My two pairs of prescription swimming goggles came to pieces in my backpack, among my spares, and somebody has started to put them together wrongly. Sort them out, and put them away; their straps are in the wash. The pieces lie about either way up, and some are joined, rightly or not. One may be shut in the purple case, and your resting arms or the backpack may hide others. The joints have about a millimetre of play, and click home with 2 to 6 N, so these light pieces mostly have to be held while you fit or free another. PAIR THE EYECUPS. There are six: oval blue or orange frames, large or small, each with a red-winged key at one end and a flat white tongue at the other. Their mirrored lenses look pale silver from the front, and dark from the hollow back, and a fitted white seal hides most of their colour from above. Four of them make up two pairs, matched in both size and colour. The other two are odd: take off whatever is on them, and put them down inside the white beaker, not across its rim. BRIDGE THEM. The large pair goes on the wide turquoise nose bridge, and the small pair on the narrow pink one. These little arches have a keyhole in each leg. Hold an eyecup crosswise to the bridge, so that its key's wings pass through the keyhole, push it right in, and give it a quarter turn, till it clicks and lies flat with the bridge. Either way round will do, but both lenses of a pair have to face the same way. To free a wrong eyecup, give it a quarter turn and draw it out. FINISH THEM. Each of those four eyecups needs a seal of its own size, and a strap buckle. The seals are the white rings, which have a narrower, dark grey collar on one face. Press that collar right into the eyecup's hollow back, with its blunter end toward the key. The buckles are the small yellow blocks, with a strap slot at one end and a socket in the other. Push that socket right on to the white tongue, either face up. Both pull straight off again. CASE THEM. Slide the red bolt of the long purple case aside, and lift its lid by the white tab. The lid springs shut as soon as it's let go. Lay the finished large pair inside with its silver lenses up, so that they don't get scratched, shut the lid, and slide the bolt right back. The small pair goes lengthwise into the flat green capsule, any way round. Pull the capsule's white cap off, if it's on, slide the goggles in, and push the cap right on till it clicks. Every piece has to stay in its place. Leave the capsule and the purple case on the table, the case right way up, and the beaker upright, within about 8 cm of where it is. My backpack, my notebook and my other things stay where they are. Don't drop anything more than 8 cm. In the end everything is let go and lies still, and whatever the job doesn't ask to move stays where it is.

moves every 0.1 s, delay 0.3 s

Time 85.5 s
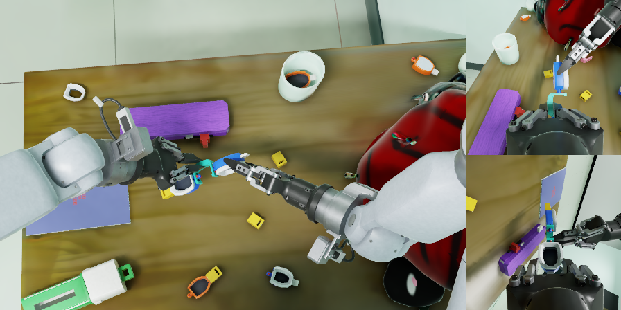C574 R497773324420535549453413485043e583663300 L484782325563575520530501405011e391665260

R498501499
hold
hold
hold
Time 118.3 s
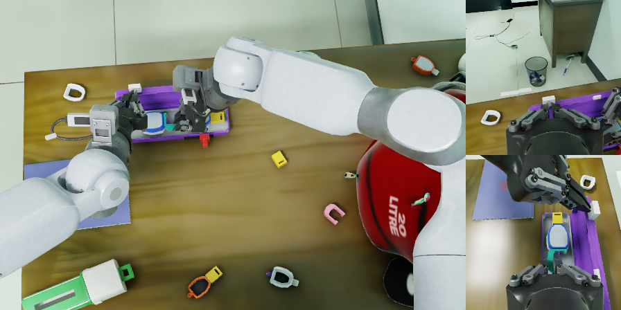C574 R468805351453588496491499600011e568696310 L449788366507562578600501491006e381701255

R499505500
R500503500500499500514
R500501500500499500507
R501501500500500500505
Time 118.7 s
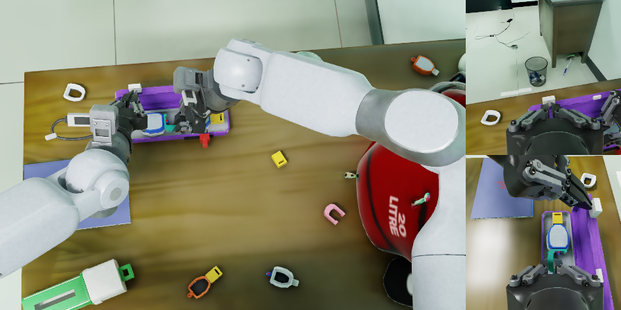C574 R468807351453588496491500600011e568697310 L449788366507562578600501491006e381701255

Re503504500
R501502499
R499501498
hold
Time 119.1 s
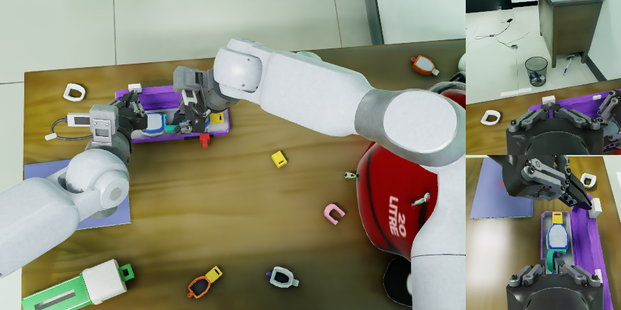C574 R468807352453588497491499600018e567697310 L449788366507562578600501491006e381701255

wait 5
R500493500
R501486499
R505472494
R510464488
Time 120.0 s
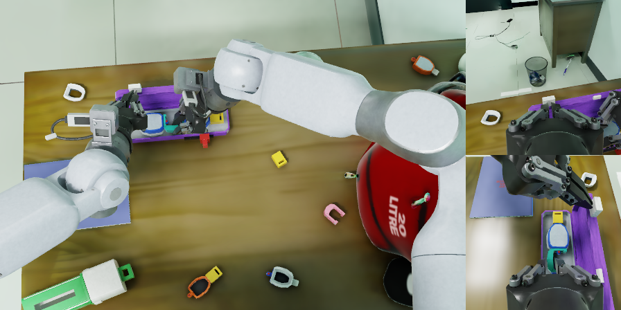C574 R468807351453588496491500600018e569697310 L449788366507562578600501491006e381701255

R515464481501502501500
R519468474501504501500
R519484478502515503500
R516495486503526505500e541496487
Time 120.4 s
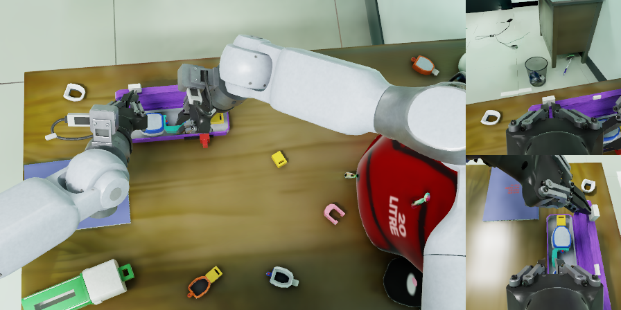C574 R473795347452588497493499600018e578691308 L449788366507562578600501491006e381701255

R516509486501533507500e535507488 L500500495501500500500
R517514491503537507500 L500500491502499500500
R517517492502538507482 L501504480504499500500
R514516490502539508482e507531497 L502506473505500499500
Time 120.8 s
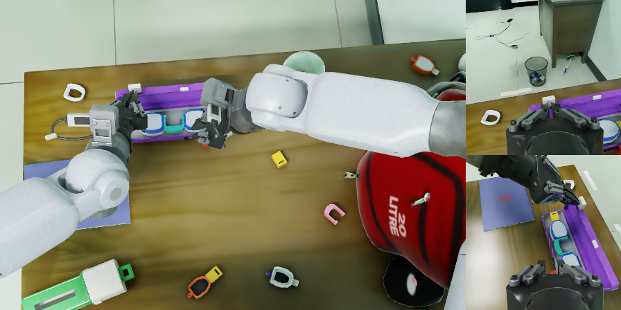C574 R480791344449584519529496596018e593690304 L449787366507562578600501491006e381702254

R512514491502534507491e495523502 L503513468504501499500
R511514491501528505500 L502514470505500499500
R506509494500515503500 L503519471505500499500
R500503496500503501500e493494504 L503522473505500499500
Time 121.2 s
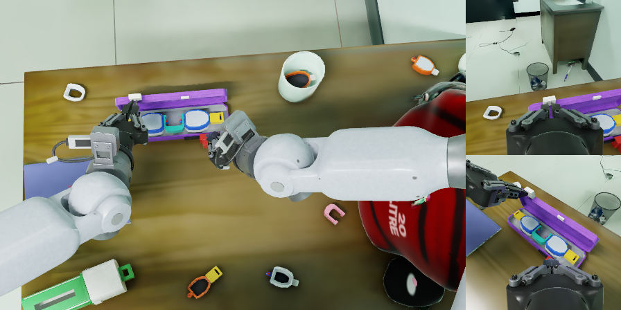C574 R488797343460577550576498565000e599700302 L450788358506555583600501492006e379704251

Re493485504 L501526477505500499500
R501499501 L501528480505501499500e502520497
R501501500 L500527485503500500500e503519499
L499523489502499500500
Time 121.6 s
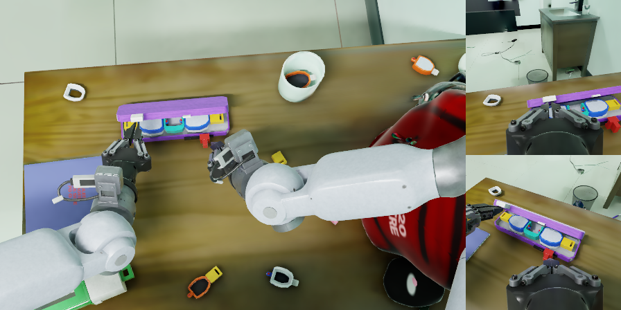C574 R489799341465576555584500554000e596703303 L451794349507546588600500492006e379708248

Re495490502 L501517495
Re494489503 L500518496
R501499502 L499516497
L499514498
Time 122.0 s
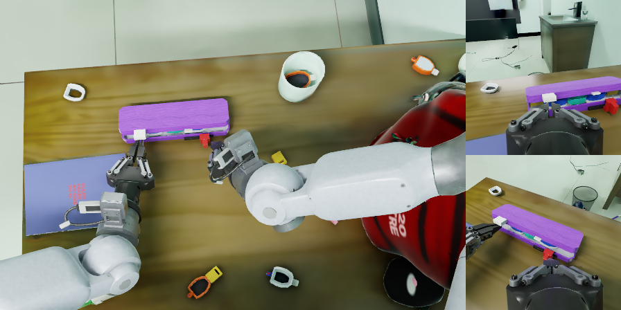C574 R489800341465576554584500554000e595701304 L451803345507543590600501492006e380714249

L500511495
L501507491
L501500483
Re495492502 L502494478
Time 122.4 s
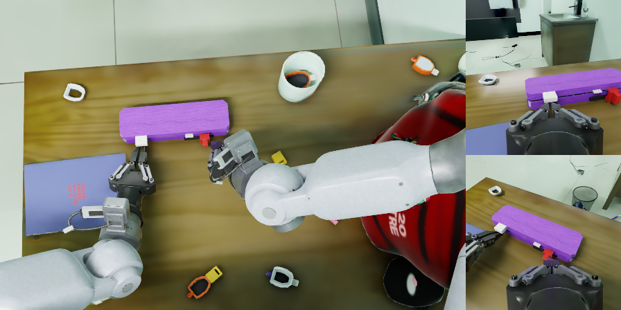C574 R489800341465576555584500555000e594699304 L451808344507543590600501492006e381716249

Re495491502 L502490479
L502488484
L501493491e495499489
L501497497e498502493
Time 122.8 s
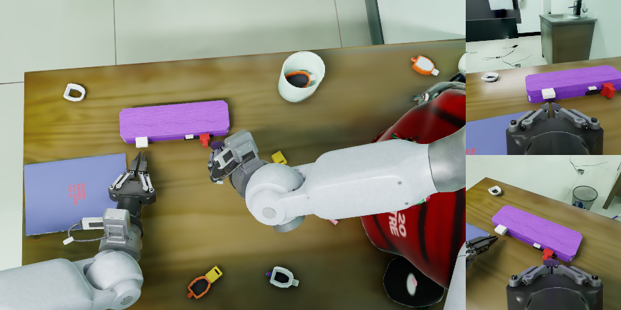C574 R489799341465576555584500555000e594698304 L451806338507543590600501492006e380716247

hold
hold
hold
L501501498
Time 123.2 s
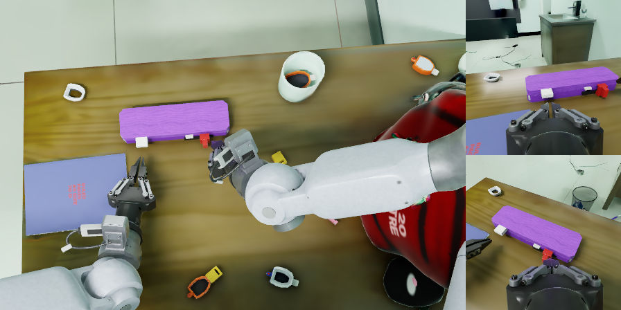C574 R489800341465576555584500554000e593697304 L451804336507543590600501492006e379715244

hold
hold
hold
hold
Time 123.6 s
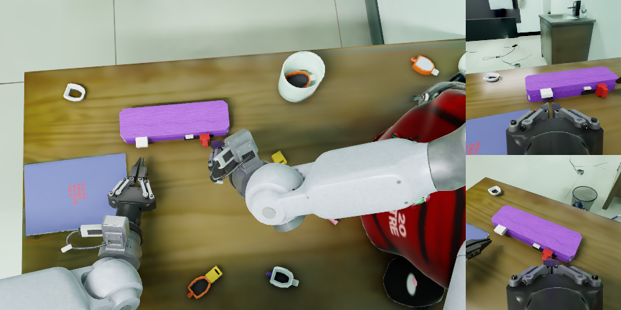C574 R489800341465576555584500554000e593697304 L452804336507543590600501492006e379715244

R500503502 L494495506501503507540
R499506504 L488490511502505514540
R500513505 L476480524503509528532
R500519504 L468475533502513539513
R500519502 L462473539497515541500
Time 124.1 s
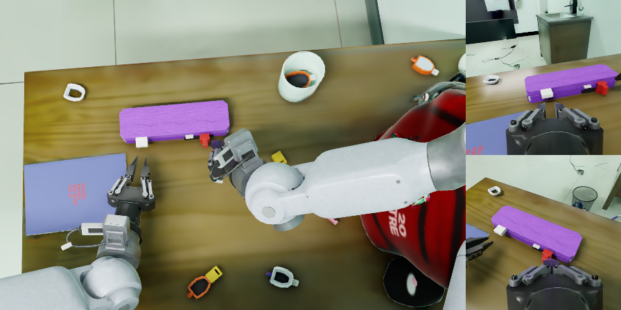C574 R489800342465576555584500554000e592698305 L450802338506543590599511488036e378713244

R498516500e489502504 L462477538492515540500
R493509499e486498505 L464481538488516536500e499476501
R490503500 L466487535483516532500e503475511
R486499501 L466490533480515527500
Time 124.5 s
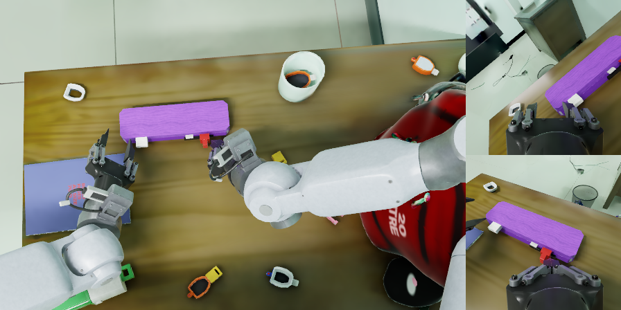C574 R488807343465576555584500554000e590700306 L436795350500551586571560464049e377703245

R483499499 L471494532478516523500
R482499498 L471498529477516520500
R484500498 L471500528476516518500e537452549
R488500499 L472501526475516514500e545459551
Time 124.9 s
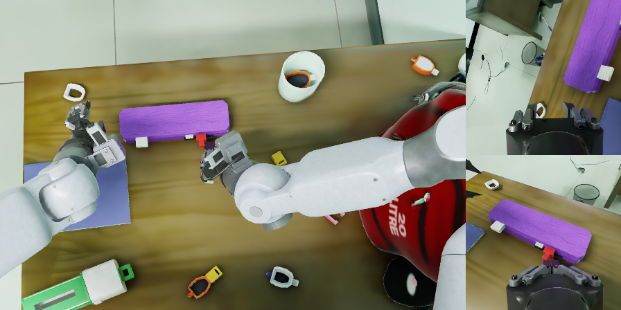C574 R484808343465576555584499554000e584700307 L426794360496575566530563429049e381691253

R492500499 L470501526475516513500
R496500499 L470503525476516511500
R497500499 L473505524476516508500
R499497497 L476505519481512506500
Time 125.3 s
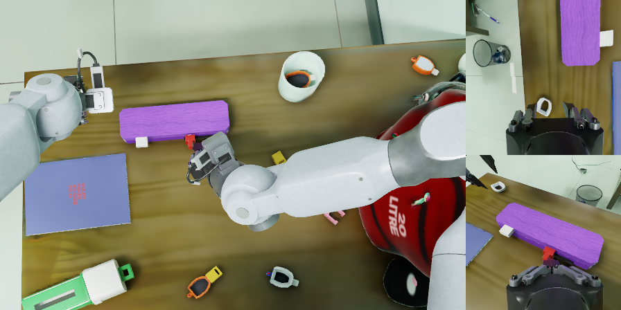C574 R479808343465576555584499554000e581701308 L418797368493594533498533406049e396679272

R502495495 L479503517486508505500
R504487488 L488502510493504503500
R506479483 L494500507
R502481484 L498499502
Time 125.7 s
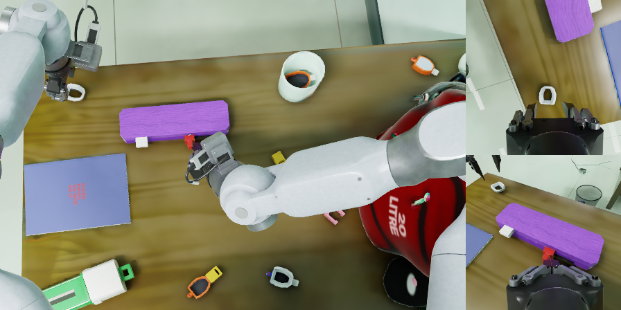C574 R480807342465576555584499554000e581700308 L411799373490599505476502403049e413681287

R500487488
R499493494
R499496497
hold
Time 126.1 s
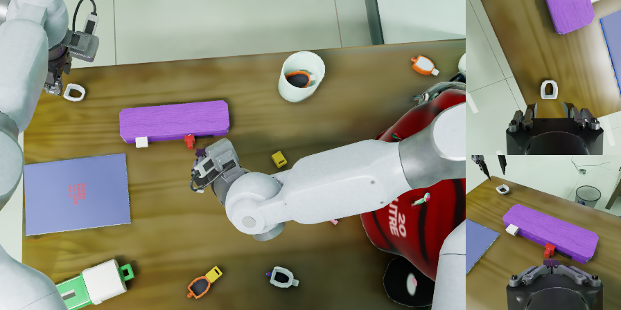C574 R482801337465576555584499554000e584697307 L410799375488599504476501403049e416685290

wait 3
R507495503499499499540 L503504499
R515491506498498498540 L506509498500502500500
R531481514497497497539 L509517496500504500500
R543475517495496496520 L510523495500504500500
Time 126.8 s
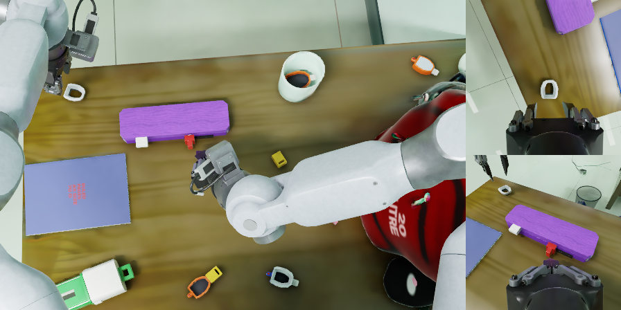C574 R483800337465577554583499555008e587695306 L410800375488599504476501403049e417685290

R551470523496496495508 L506522496
R552470522496496495500 L501518498
R554476522495496494500 L498509501
R556481524495496494500 L498504501
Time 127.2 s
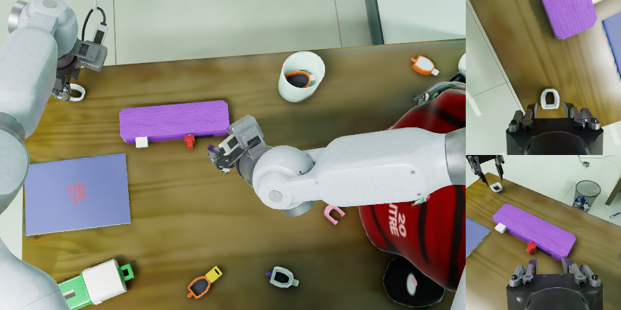C574 R498791343467582547580498560046e600685300 L413807374489599505472501404049e417687291

R558489527495496494500
R560496527495496494500e510473483
R562500528494497494500e501471488
R565499529495496492500
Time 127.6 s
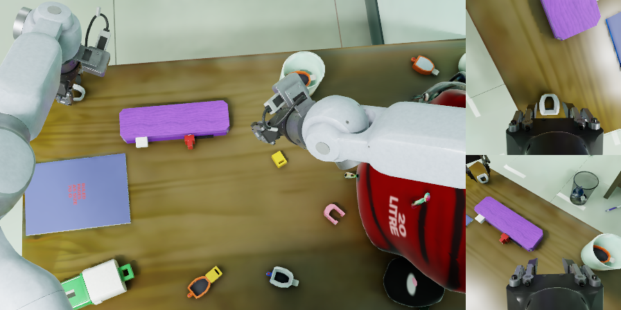C574 R519783352470588537574497567046e612674291 L413810374489599505472501404049e418690292

R564500529495496493500
R563500527494497494500e490482499
R564500528495497493500e480478504
R566499530496496492500
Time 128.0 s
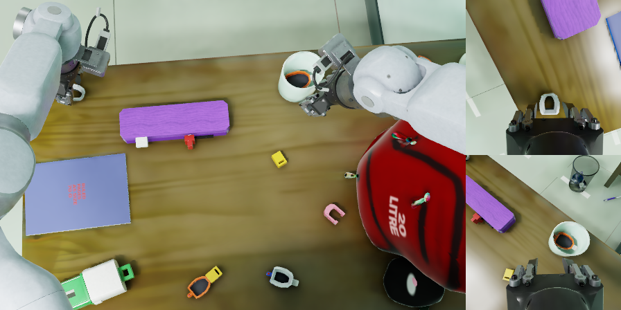C574 R542783361475593527568497573046e613666287 L413810374489599505472501404049e418690292

R565504528495497493500
R563508527495497493500e473501518
R560518524494496493500e469509524
R562524524495496492500
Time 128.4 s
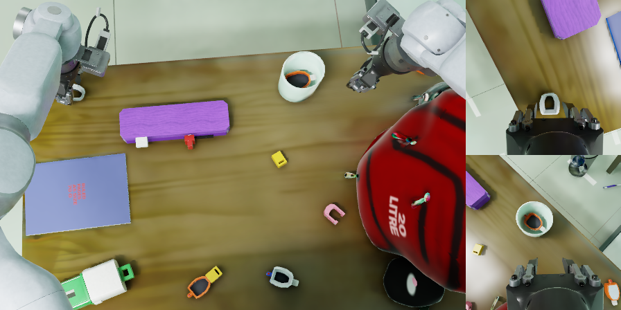C574 R566783372481597518562498578046e607663289 L413810374489599505472501404049e418690292

R562530524495497493500
R559531523495497493500
R552527522496497493500
R545523519497497494500
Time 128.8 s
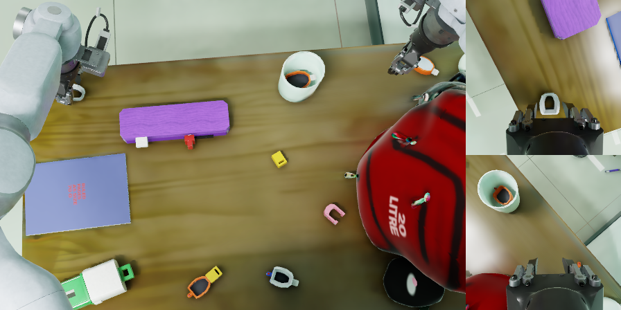C574 R588791381488599508556500583046e598672298 L413810374489599505472501404049e418690292

R527512512499499497500
R513504506
R503499502
hold
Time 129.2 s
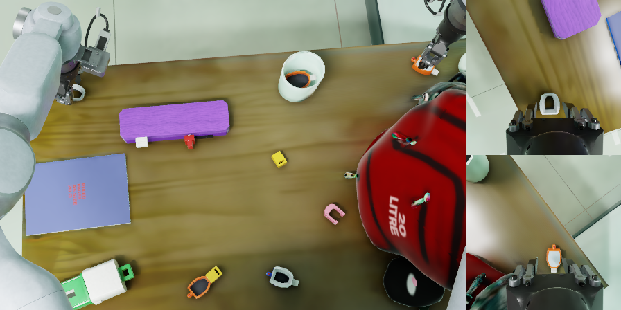C574 R604800388495600503553500585046e593688304 L413810374489599505472501404049e418690292

R500502499
R500502499
R500502499
hold
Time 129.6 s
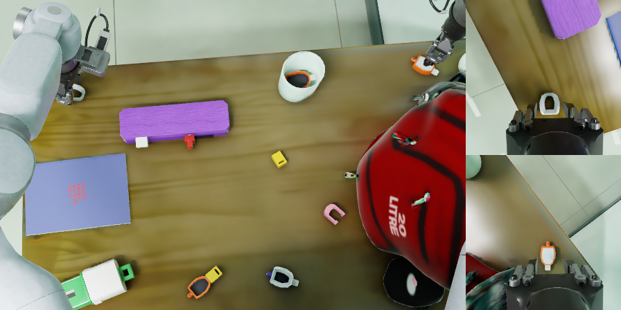C574 R604800388495600504553500585046e592691304 L413810374489599505472501404049e418690292

hold
R500505500 L500500500500501500460
R499510500500501499500 L500500500500501500460
R499518499500502499500 L500500500500500500462
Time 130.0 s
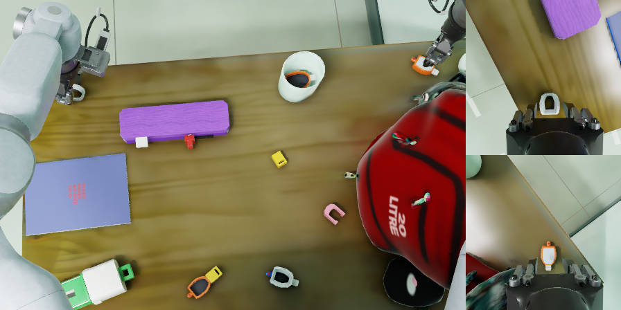C574 R604800388495600504553500585046e592691305 L413810374489599505472501404049e418690292

R498522500 L500500500500500500464
R498520500 L500500499500500500464
R498515501 L500500499500500500464
R499507502
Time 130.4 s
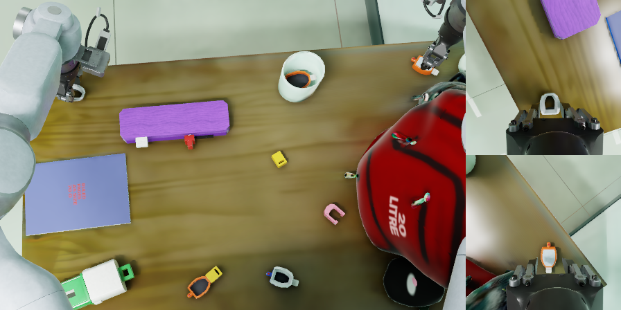C574 R604806388496600503555500584046e591694305 L413810374489599505471501404036e418690292

R500502501
R499499502
R499499502
R499499502
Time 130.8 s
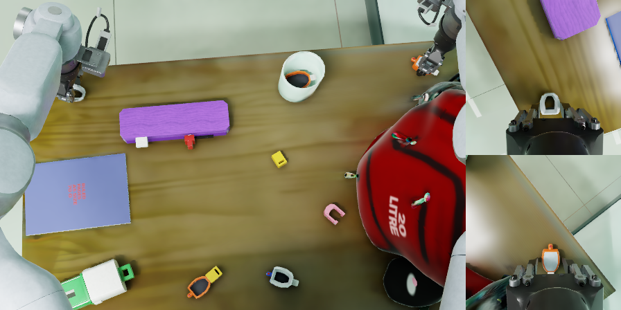C574 R604810388496600503555500584046e591699305 L413810374489599505471502404036e418690292

hold
hold
hold
hold
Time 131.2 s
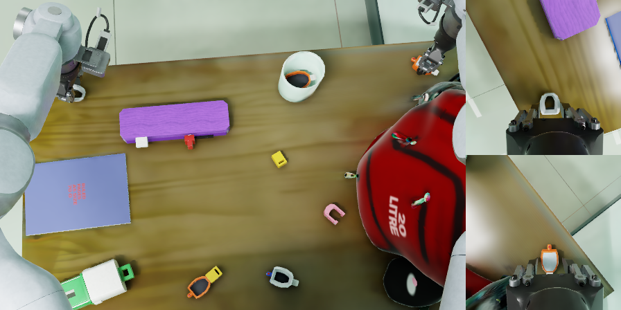C574 R604810388496600504555499584046e590699305 L413810374489599505471502404036e418689291

R500500500500501501460 L500493500
R500500500500501501460 L500486500
R501500500500500500464 L506478492500497499490
R501500499500500500468 L512475482500495497490
R501500499500500500468 L523484465500492494490
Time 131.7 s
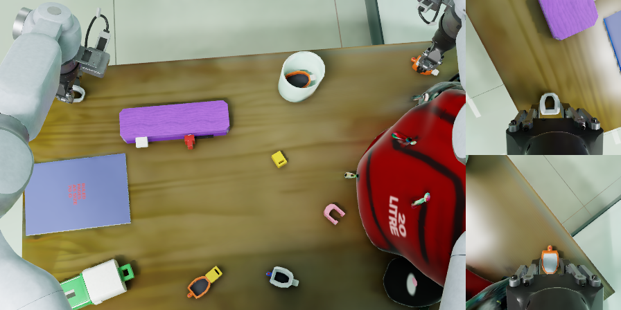C574 R603810388495600504555500583033e591699305 L413808373489599505471501404036e416687290

R501500499499500500468 L530493452500489493490
L536499443499488492490
L538498442498488492490
L537498443498488493490e469498471
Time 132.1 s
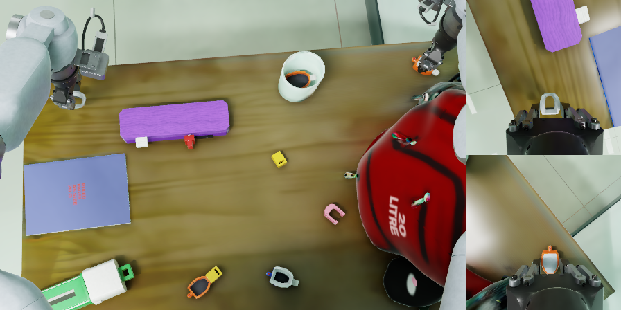C574 R603810388495600503555500583033e591699305 L418802361493600504485503401036e408679283

L536498443499488494490e471502472
L537499443498489495490
L537498443498489496490
L536498444498488498490
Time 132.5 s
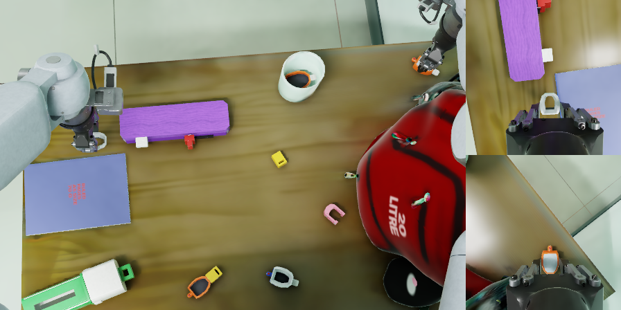C574 R604810388495600503555500583033e590700305 L431802338501600502505502400036e396675272

L535498443497488499490
L533498442497489501490
L525498443498489504490
L525499441498489505490
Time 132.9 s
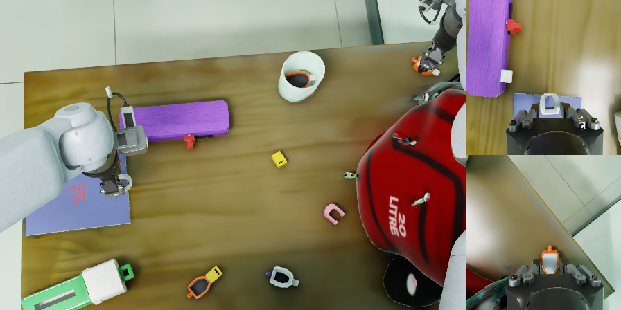C574 R604810388495600503555500583033e590700305 L446802315506600500525498403036e394671266

L526499441497489505490e535475515
L528499441497488505490e533486518
L529499443498488506490
L530499444498490506490
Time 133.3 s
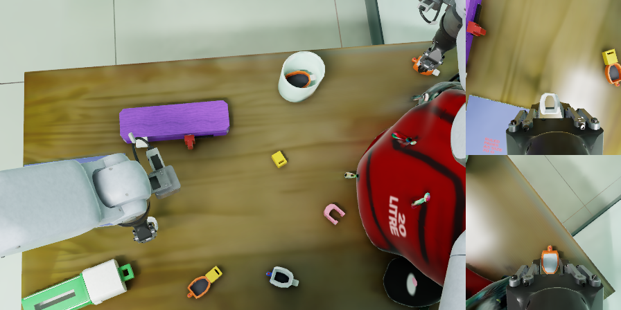C574 R604810388495600503555500583033e590700305 L458801292500600497544497410036e407657272

L530500446498491506490
L522500461499494504490e548494520
L514500475499497502490e535495512
L505499492
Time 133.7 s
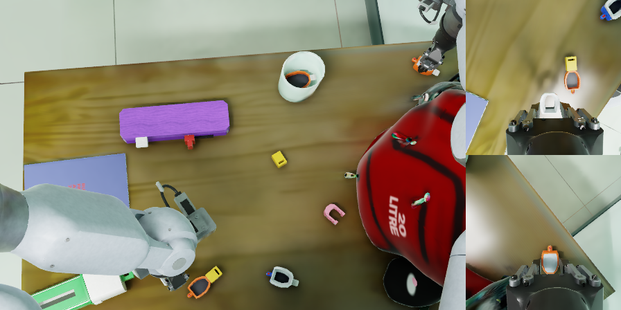C574 R604810388495600503555500583033e590700305 L469801271491599494561501421036e421654280

L503500498
L502500501
hold
hold
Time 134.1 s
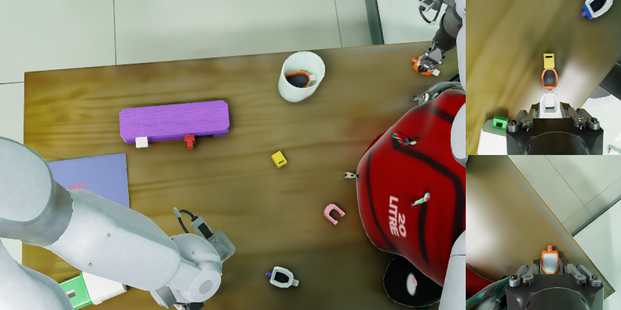C574 R604810388495600503555500583033e590699305 L472801265490599493563501422036e431653285

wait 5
R500493500 L504501502
R500486500 L508503505
R500477501 L515505511
R500474501 L519507515
R500483500 L516508513
R500494500 L511509509e502516509
